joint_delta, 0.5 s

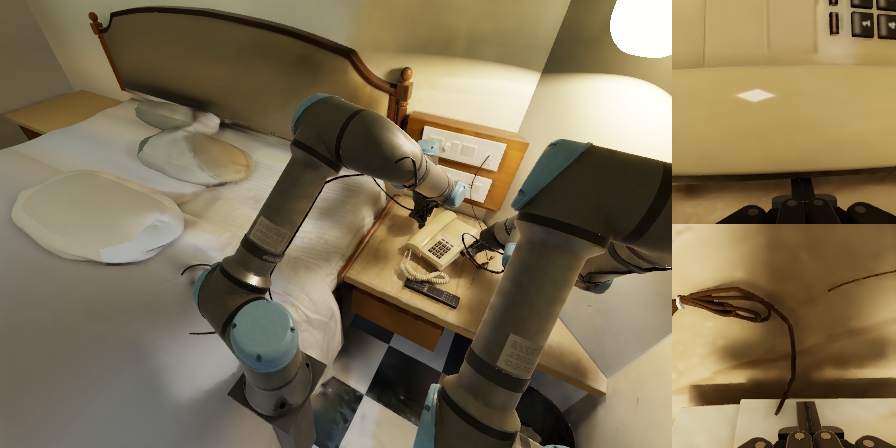R joints 85 -49 105 -156 -61 108, 651 -38 229, 16 46 -87, -94 34 1, 0. L joints 73 -43 82 -129 -98 93, 712 128 229, -6 -16 -99, -94 34 0, 0. Camera -206 -9 1044, 65 35 -68, 47 -88 0

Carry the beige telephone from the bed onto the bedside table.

R500528459511503499500 L503535448518497504499
